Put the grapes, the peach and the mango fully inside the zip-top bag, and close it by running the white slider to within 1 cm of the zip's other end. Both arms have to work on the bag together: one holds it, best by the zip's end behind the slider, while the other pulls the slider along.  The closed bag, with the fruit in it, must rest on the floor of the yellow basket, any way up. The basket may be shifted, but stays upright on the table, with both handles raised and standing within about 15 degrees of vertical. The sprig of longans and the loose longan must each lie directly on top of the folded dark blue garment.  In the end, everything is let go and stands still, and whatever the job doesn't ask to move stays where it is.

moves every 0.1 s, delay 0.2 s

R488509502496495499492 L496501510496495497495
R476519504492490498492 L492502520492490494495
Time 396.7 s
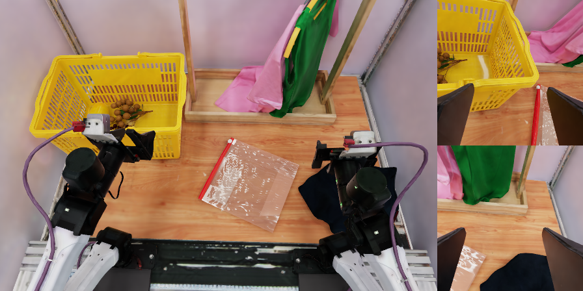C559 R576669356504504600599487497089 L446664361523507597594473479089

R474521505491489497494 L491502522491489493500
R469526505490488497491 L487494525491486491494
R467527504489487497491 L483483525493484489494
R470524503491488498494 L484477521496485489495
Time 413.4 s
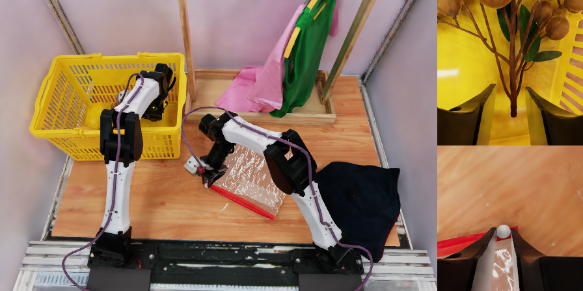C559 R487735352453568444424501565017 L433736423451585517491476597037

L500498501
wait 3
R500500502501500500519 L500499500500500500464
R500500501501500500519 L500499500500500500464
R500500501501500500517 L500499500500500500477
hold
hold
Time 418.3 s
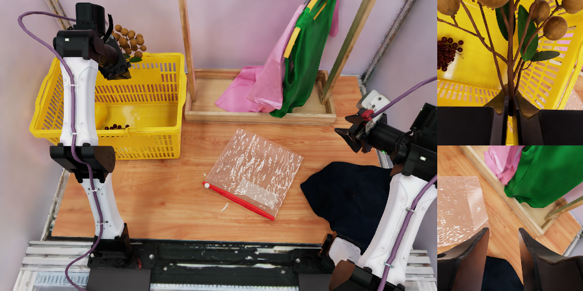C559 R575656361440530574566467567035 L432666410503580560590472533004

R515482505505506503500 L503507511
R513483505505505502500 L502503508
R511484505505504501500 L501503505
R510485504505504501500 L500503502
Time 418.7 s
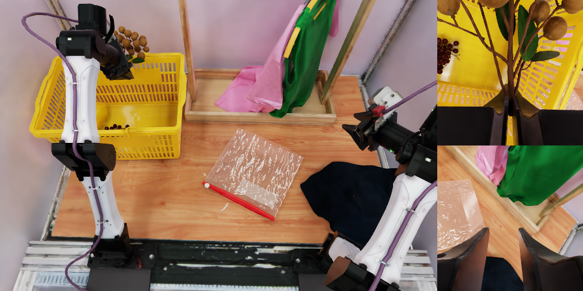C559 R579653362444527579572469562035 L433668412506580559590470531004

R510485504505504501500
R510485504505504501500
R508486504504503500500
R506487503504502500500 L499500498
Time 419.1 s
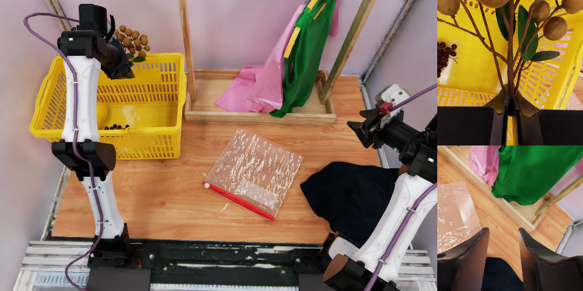C559 R582651362447525581575469558035 L433669413507580560590470530004

R504489503504501499500 L499499498
R503491502504500499500 L499499498
R503492502503500499500 L500497498
R503492502503500499500 L500497498
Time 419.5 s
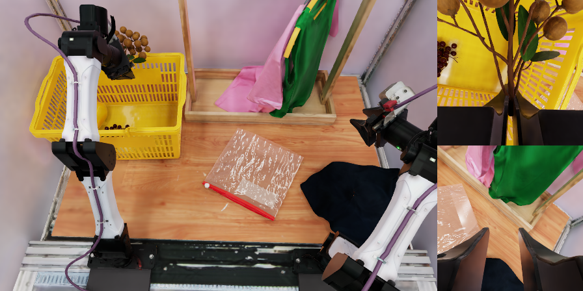C559 R583650363448524582576469557035 L433670413507580559590470531004

R502493501503500499500 L500496499
R501495501 L500496499
R500497500 L500496499
L500496499
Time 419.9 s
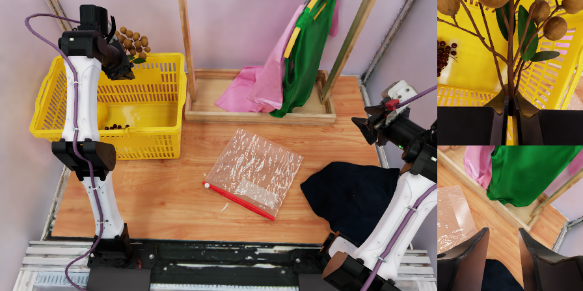C559 R583649363448522583576468556035 L433670413507581559590470531004

L500496499
L500496499
L500497499
hold
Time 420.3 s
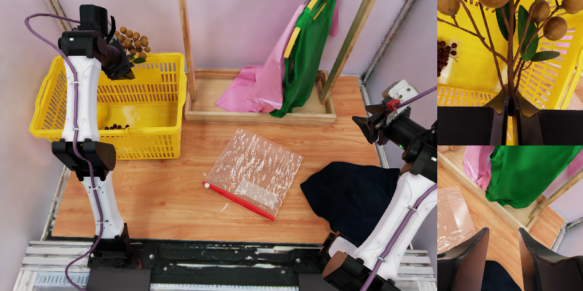C559 R583648364448522583576467556035 L433669413507580559590470531004

hold
hold
L509499490501508500497
L518499481502517500497
L525498472503524501497
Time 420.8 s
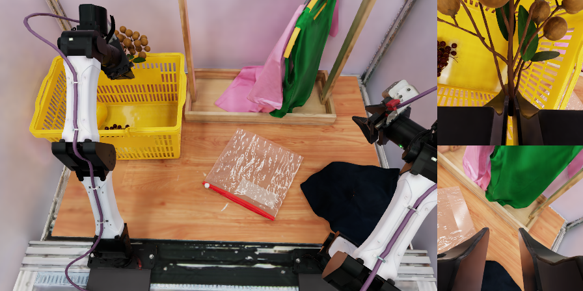C559 R583648364448522583576467556035 L433669413507580559590470531004

L531492470506529501497
L535489472509532500497
L539493473509534500497
L539498472507535500497
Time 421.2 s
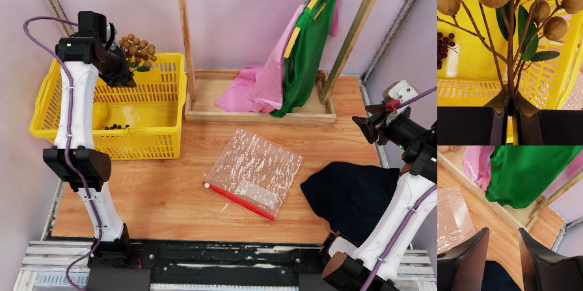C559 R583648363448521583576467556035 L436669404516581556594471516004

L538500472507534500497
L538500471506534500497
L538500469506535500497
L541501468506534500497
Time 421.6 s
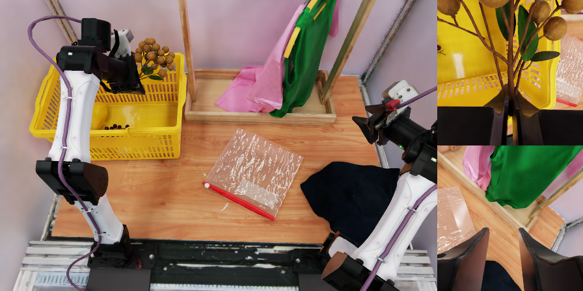C559 R583648363448521583576467556035 L446668395533578553594471484004

L543505465504534499497
L546510464503530499497
L548512466502526498497
L544513470502522498497
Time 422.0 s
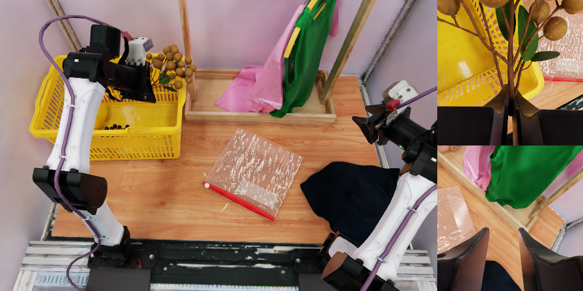C559 R583648363448521583576467556035 L457667386546576546586473457004

L544512474502518497497
L544513477502516497497
L546515477502515497497
L538513482502512497497
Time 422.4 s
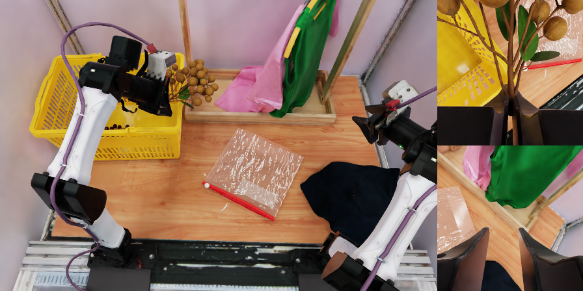C559 R583648363448521583576467556035 L467670378553576538578473444004

L536513483501510497497
L536513483501509497497
L542515479501510497497
L535514481501509498497
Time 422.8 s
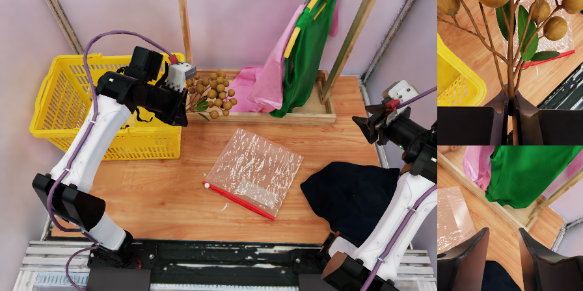C559 R583648363448521583576467556035 L478673373558575532570473434004

L535514482501508498497
L535514483501508498497
L540516479501509498497
L534514481501508498497
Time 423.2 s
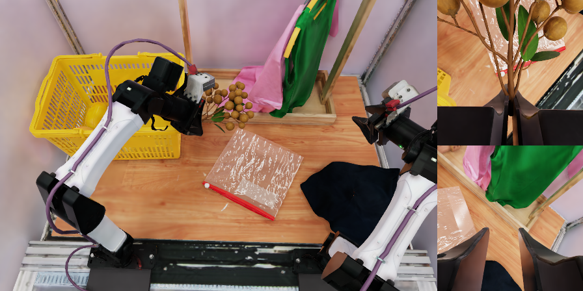C559 R583648363448521583576467556035 L489676367562574526563473427004

L534516482501508498497
L535517483500508498497
L541520479500509498497
L535519482500508499497
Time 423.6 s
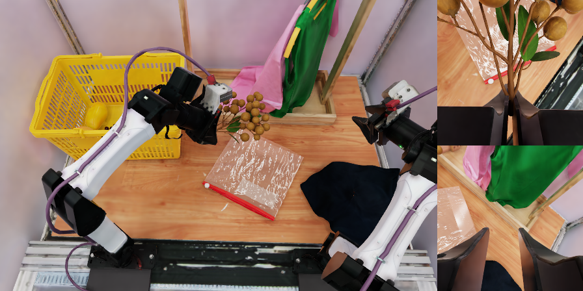C559 R583648363448521583576467556035 L500679361565573522556474421004

L536524483499508500497
L537528485498507501497
L543532482498509501497
L536530483498508501497
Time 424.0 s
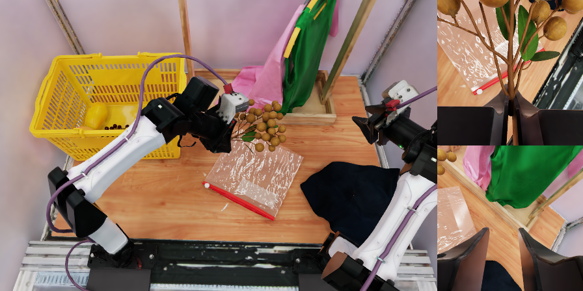C559 R583648363448521583576467556035 L510680355568571517548474416004

L535531485498507501497
L536531486499506500497
L541534484499507500497
L535532485499506501497
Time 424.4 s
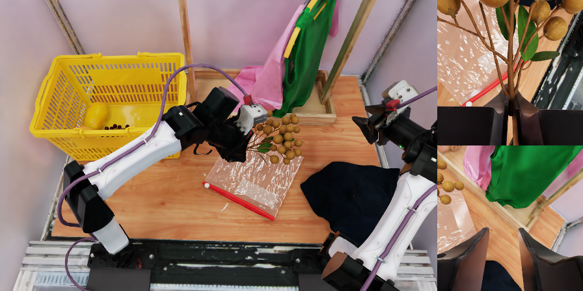C559 R583648363448521583576467556035 L519685350569571512542474413004

L534535486498505501497
L534536488499504501497
L540538487499505500497
L534535488499505500497
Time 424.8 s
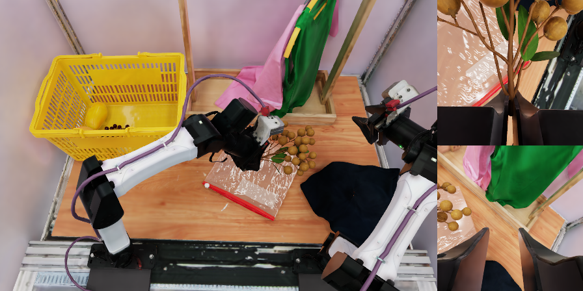C559 R583648363448521583576467556035 L528691347570571508536474411004

L535534487499505500497
L536531488500505499497
L541532487500505498497
L537527488500505498497
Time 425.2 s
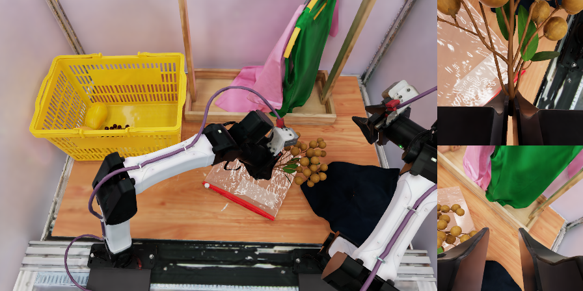C559 R583648363448521583576467556035 L538700343569572504533474409004

L539523489501505497497
L541518490501505496497
L547519489502505495497
L539519488501505496497
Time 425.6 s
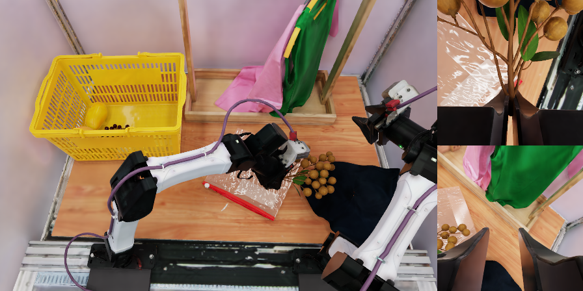C559 R583648363448521583576467556035 L545709340568574500529473408004

L537524486500505497497
L538524486500505497497
L545524487501505496497
L538520487501505497497
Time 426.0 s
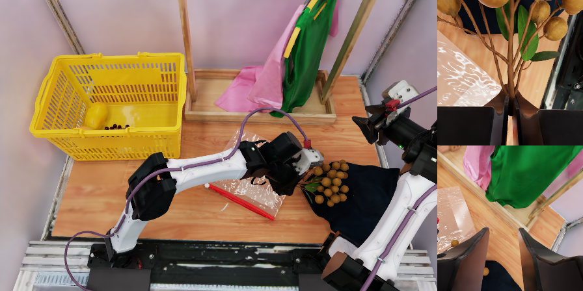C559 R583648363448521583576467556035 L556716338568573497525474407004

L536524486500505498497
L535525487500505498497
L535524490500504498497
L532528490500504500497
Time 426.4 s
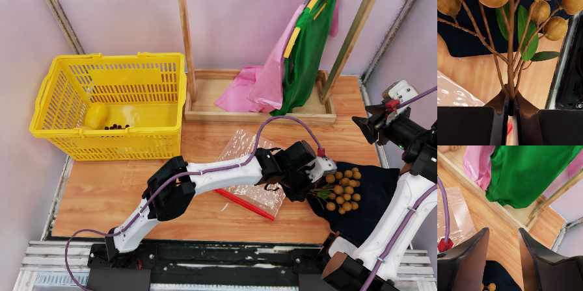C559 R583648363448521583576467556035 L566722335569572495521474406004

L527528490499503501497
L523524492
L515520492
L511519492
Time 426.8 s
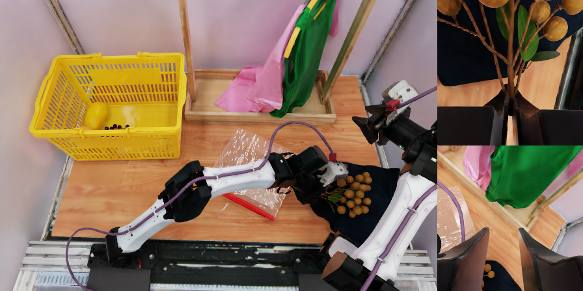C559 R583648363448521583576467556035 L575728335570571494518474405004

L509518492499502502497
L510517492
L509518492499502502497
L507519491499502503497
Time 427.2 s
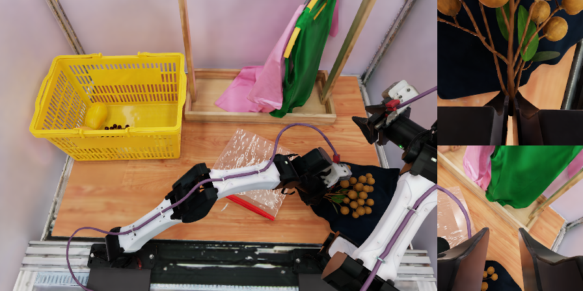C559 R583648363448521583576467556035 L578731336570571494518474405004

L507518490499502503497
L507518490499502503497
L505516490499502502497
L503514490499502502497
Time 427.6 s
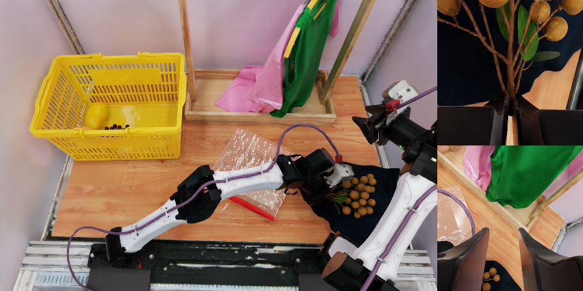C559 R583648363448521583576467556035 L581733337569572494518474405004

L501513490499502502497
L502512490
L502511490
L502511490
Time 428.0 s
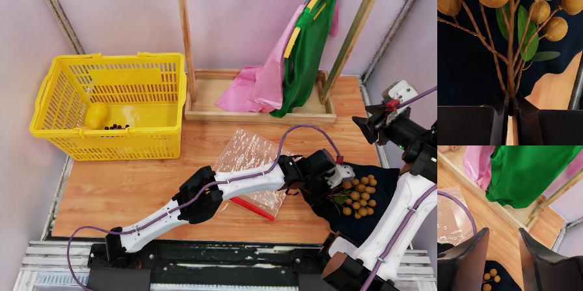C559 R583648363448521583576467556035 L581734336569572494518474405004

L502511491
L501507493
L501502497
hold
hold
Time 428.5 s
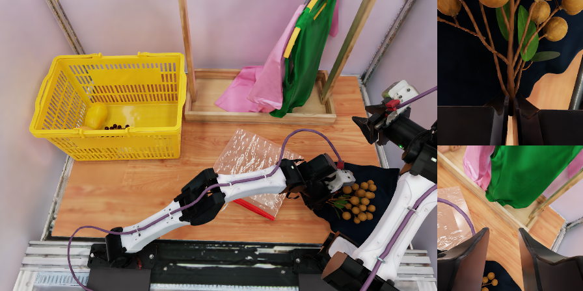C559 R583648363448521583576467556035 L581737334568573492517474405004

hold
L500498500499500500514
L500498500499500500513
L500497500499500500527
L498500500499500501516
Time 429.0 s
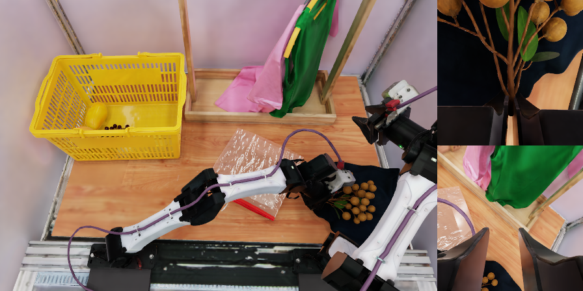C559 R583648363448521583576467556035 L582737334568573492517474405010

L494488500499500502511
L490474501
L488467501499499502500
L480460504501497502500
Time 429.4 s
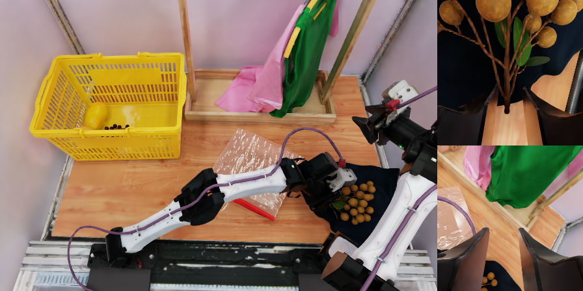C559 R583648363448521583576467556035 L582734334569572492517474405031

L473453508502495501500
L471446510503494500500
L465445515505492499500
L461453519507489500500
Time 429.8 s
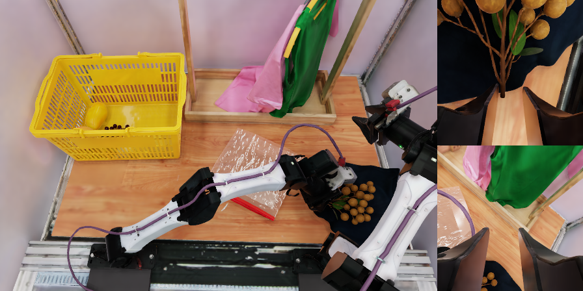C559 R583648363448521583576467556035 L579729333567574492518474405031

L453465523507487503500
L464475524506488502500
L465475526507488501500
L463474526507487500500
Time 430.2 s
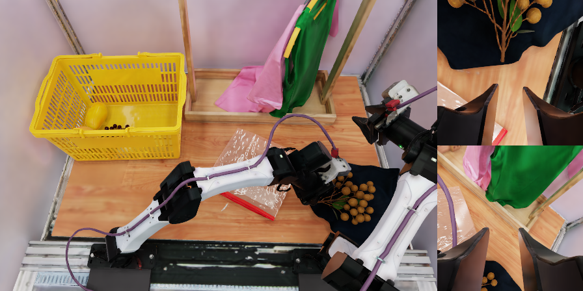C559 R583648363448521583576467556035 L568715335566575501525479405031

L455473526508486501500
L463472523507488500500
L464467525508488499500
L462469525508487499500
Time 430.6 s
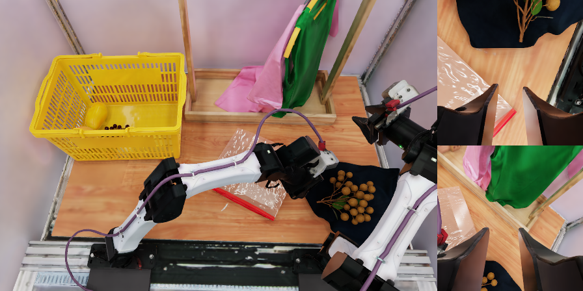C559 R583648363448521583576467556035 L560712339564576509532484407031

L453475525508486502500
L459480522507488502500
R491509495502500496500 L458477523507487501500
R481518490503499493500 L455478522506487502500
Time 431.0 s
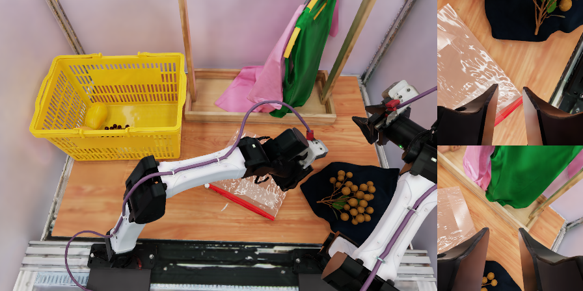C559 R583648363448521583576467556035 L552703343564574519539489409031

R472527485505498490500 L448480523506486504500
R476519489505498491500 L456482521505487503500
R480518492506499490500 L454484523505487504500
R482521494506500489500 L452487524504487504500
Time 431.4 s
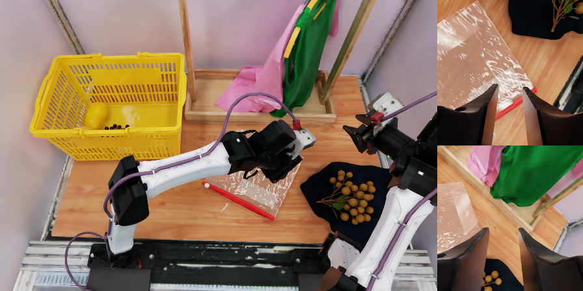C559 R576654358447523582572461557035 L542695349563572530548495412031

R477530492505499489500 L446490527503487505500
R485524496504501492500 L453492522502489505500
R486519495506502491500 L454491524502489504511
R486518496507503490500 L454492524502490504511
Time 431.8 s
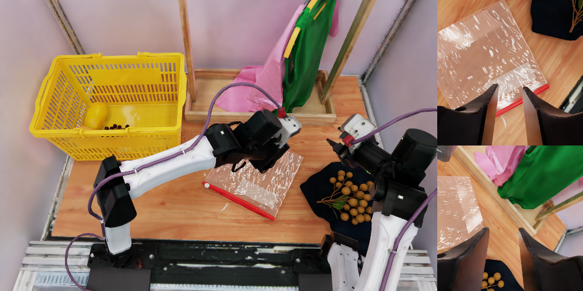C559 R568661354446524580566453559035 L534690354560571537555497417031

R480526494506502489500 L449492527501489504509
R486521497505503491500 L454495524501491505500
R491519499506506491500 L455494522501491504508
R492519500507508491500 L455494521500492504507
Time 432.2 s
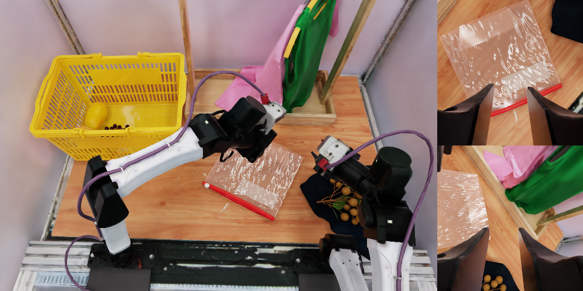C559 R557668348442526577554442561035 L524685363555571544564498423042

R485525497507506491500 L451492525500492504505
R490517499507507493500 L456492521500493504500
R496516504508511495500 L458489520500493503508
R497516505508513496500 L460485518501494502508
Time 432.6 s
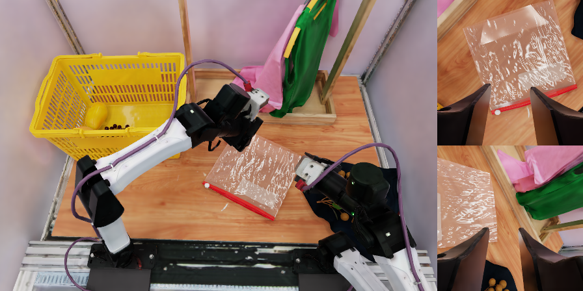C559 R550675344440529574545435562035 L515684370551572548569499428049

R489522501509510496500 L457480522501493501506
R491515501507509498500 L462479520502494500500
R494514503508511499500 L461477520503494500507
R493514504508512501500 L462478519502495500507
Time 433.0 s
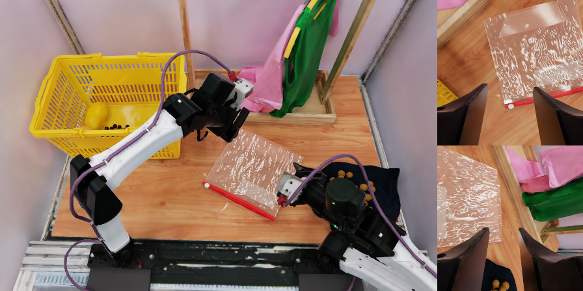C559 R545684341442532575538429559035 L505683377546574550574499433056

R485522500507509500500 L457477522502494500505
R486518499505507501500 L462479519502494500500
R487517500505508502500 L463483518501494501508
R485517499506507503500 L464485517500495502508
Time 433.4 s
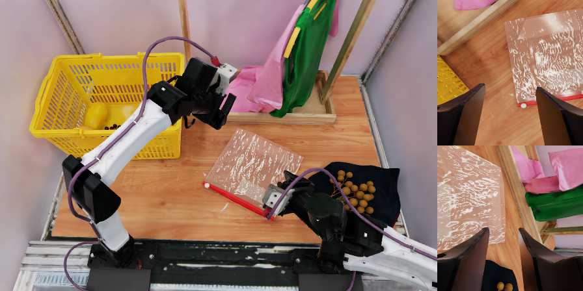C559 R539693339445532577533423555035 L494677386542572555580499440063

R480524496506506502500 L460485522500494502506
R483519496504505502500 L465491520499494503500
R483517496504505504500 L464498520498494504507
R482515496505505506500 L465500519496494504507
